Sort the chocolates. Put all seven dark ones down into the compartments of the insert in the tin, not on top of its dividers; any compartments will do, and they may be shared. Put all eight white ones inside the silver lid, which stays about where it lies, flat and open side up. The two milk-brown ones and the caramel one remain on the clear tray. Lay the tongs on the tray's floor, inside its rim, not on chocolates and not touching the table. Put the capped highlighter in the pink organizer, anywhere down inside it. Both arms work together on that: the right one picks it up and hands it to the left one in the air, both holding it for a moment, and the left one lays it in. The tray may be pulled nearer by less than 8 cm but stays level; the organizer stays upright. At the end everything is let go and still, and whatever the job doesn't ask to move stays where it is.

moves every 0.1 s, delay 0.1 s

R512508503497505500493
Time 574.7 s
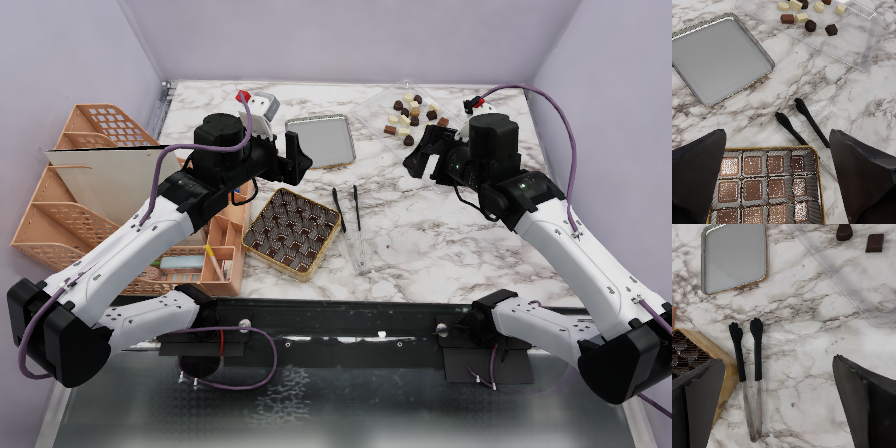C561 R550657375471547583591539510086 L481651380556534576583479449087

R525515506494510499493
R542526509489517499486
R552535511485521499491
R556541511482523499486
R556543510481523499492
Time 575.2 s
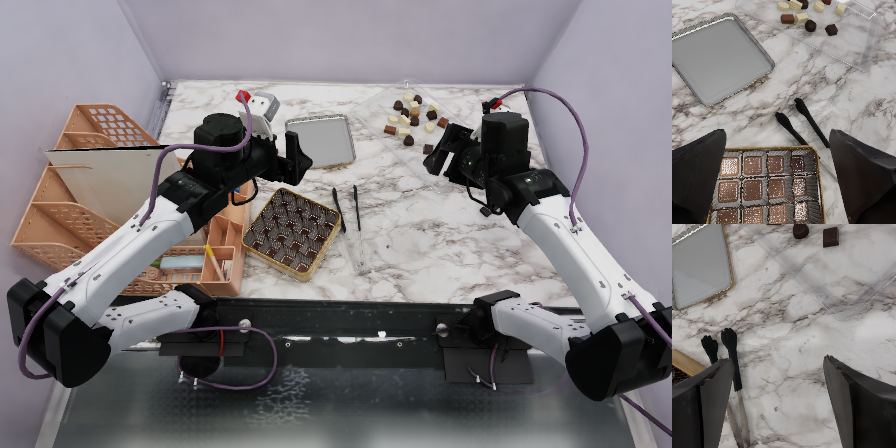C561 R563663378486555582592538491070 L481651380556534576583479449087

R556542509482523500489
R556539508483523500494
R556536509484523500492
R555533510485523499500
R552528511486523498495
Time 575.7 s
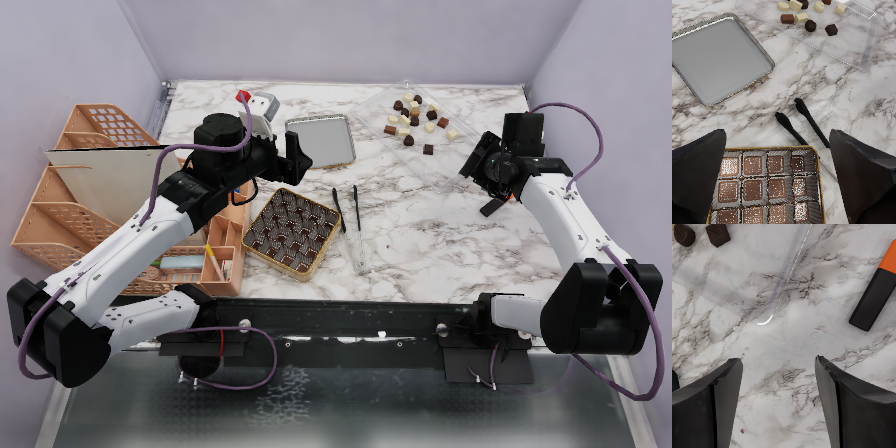C561 R585680380509574567584531455056 L481651380556534576583479449087

R552521514488522497500
R550515515491521497500
R550515514491521496500
R543512510492518496500
R536509509493516496500
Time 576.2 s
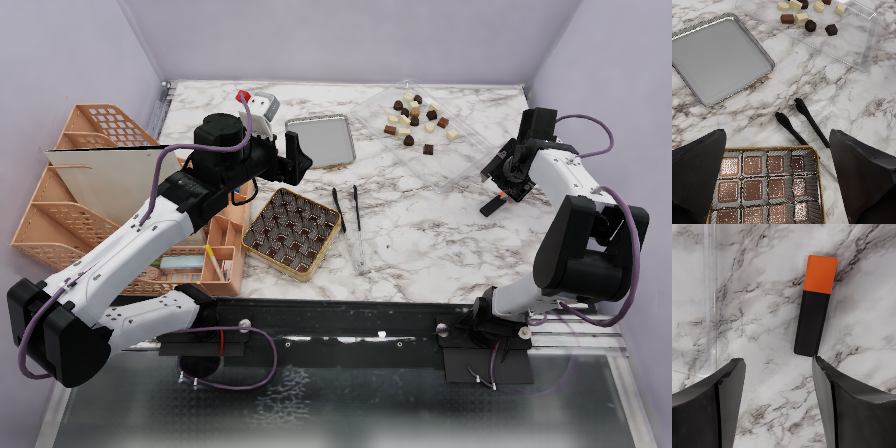C561 R602692382524584548569520431053 L481651380556534576583479449087

R527504506495512497500
R522500505497510497500
R515497503498507497500
R511495503499505497500
R508494502500504497500
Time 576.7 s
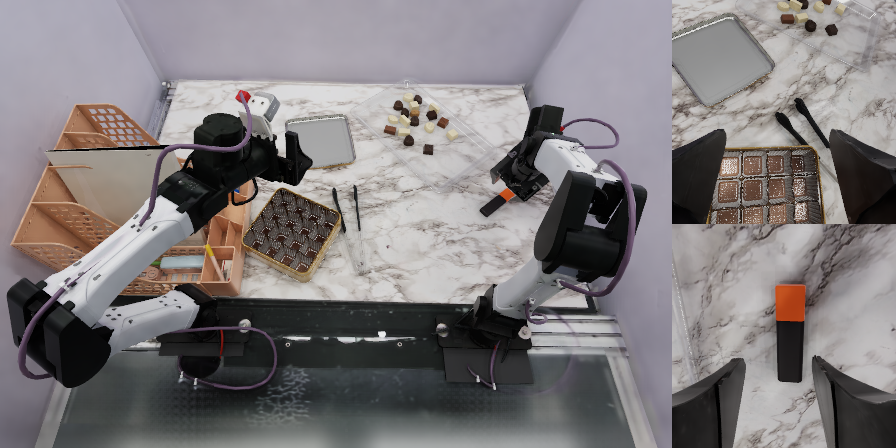C561 R609696384529587540561515423053 L481651380556534576583479449087

R508494503500503497500
R507494502500503497500
R507494502500503497500
R506495502500502498500
R505497501
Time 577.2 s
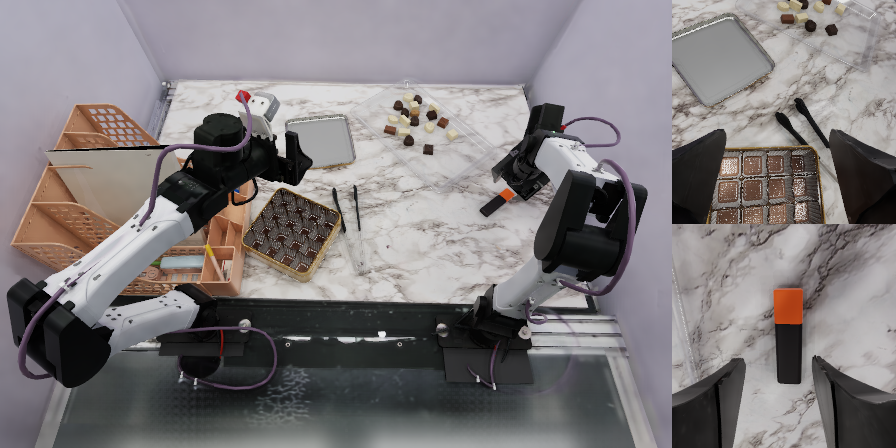C561 R610695384531587540560514422053 L481651380556534576583479449087

R503499500
hold
hold
hold
hold
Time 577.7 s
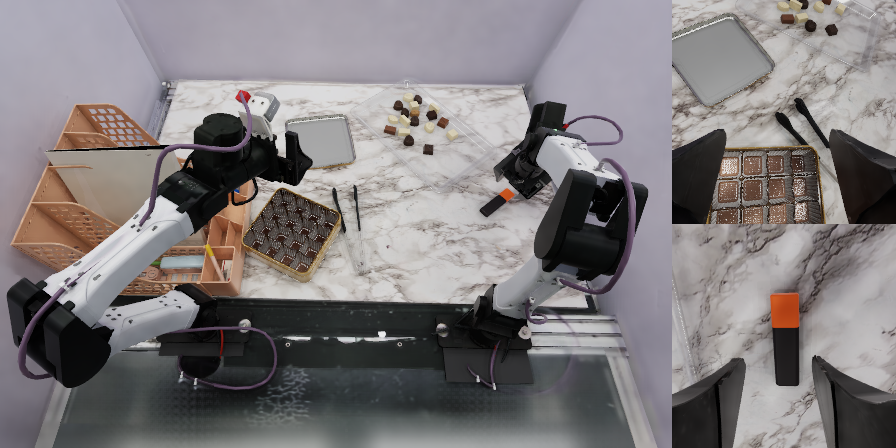C561 R611694384532587538560513421053 L481651380556534576583479449087

hold
R498510500497499501500
R497519499494498501500
R496529499490498502500
R495533498489497503500
R497529499490498502500
R497525499492498502500
R497518500494498502500
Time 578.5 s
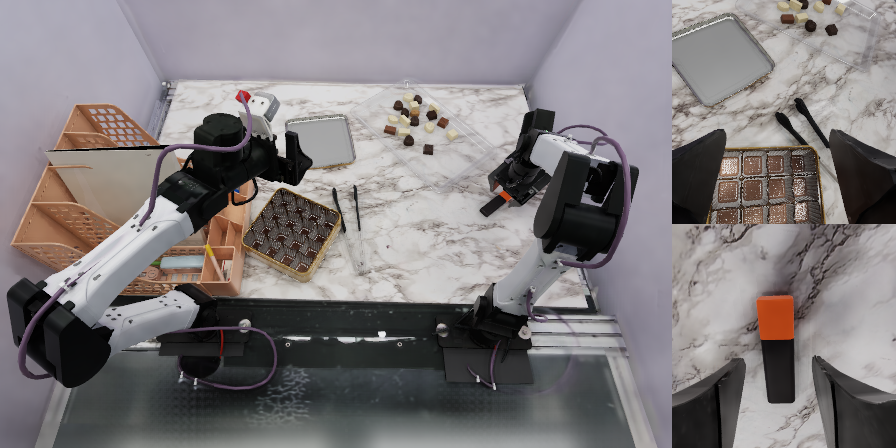C561 R611705383529592528559505420053 L481651380556534576583479449087

R498514500495498501500
R498508500497498501500
R497504499
R497501499
R497500499
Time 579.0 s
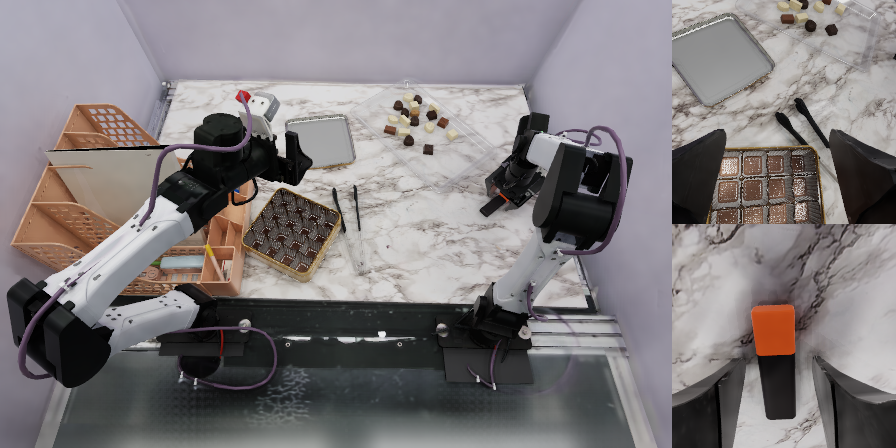C561 R611709384528593523559503419053 L481651380556534576583479449087

R497500499
R497500498
R497501498
R498501499
R498501499
R498500499
R498500499
R498500500
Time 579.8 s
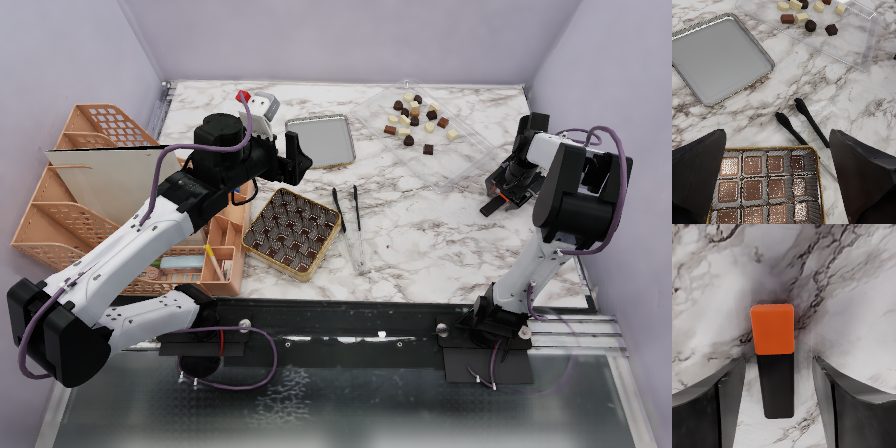C561 R611709383528593523560502420053 L481651380556534576583479449087

R498500500
R498500500
R498500500500500500460 L504500497502502505500
R498500500500500500460 L508501494503504511500
R501485503505500499460 L513501491506506518495
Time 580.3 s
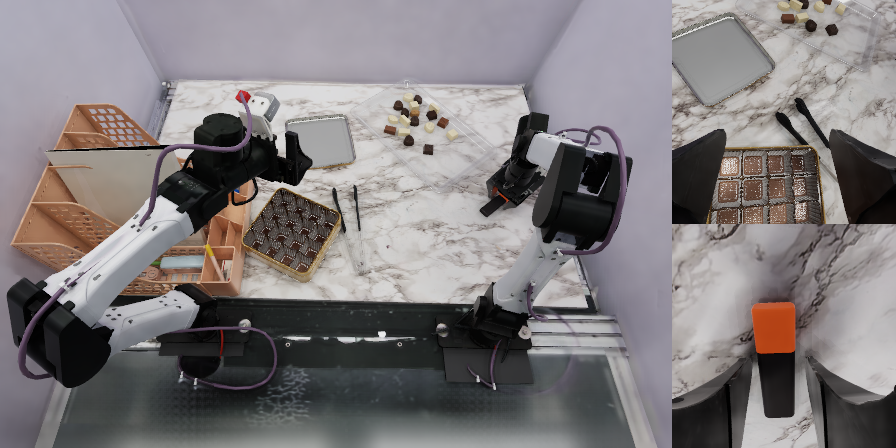C561 R611709383527593523560502420042 L481651380556534576583479449087

R503470505510500498474 L516499489508508524495
R501451507515500497474 L516494491511509527493
R499436508518499497474 L514489493513508529500
R479437501512496502490 L513490493514508530494
R459445495504492507490 L512492493514508531500
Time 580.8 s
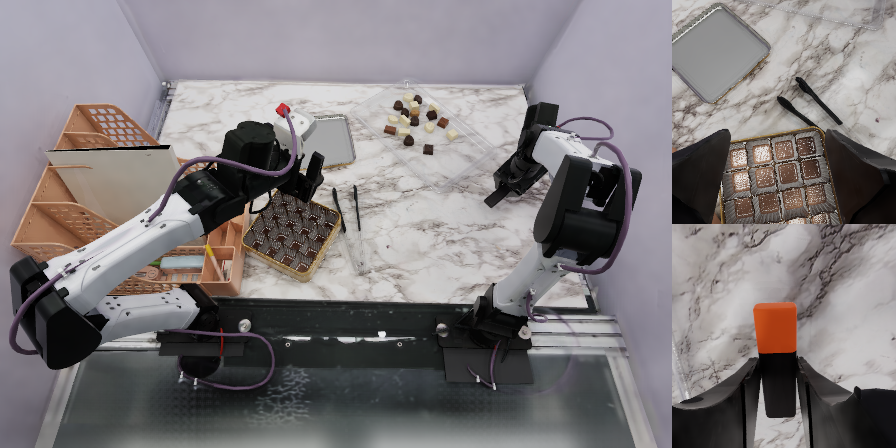C561 R610699385529590533561509421027 L489654374555543571578501438080

R439455490496489513490 L511493493514508531495
R429462484491488516490 L510492493514508530500
R426466477488489518490 L511490493514508530494
R426468473486490519490 L511490493514508530500
R424472472485490519490 L511489493514507530494
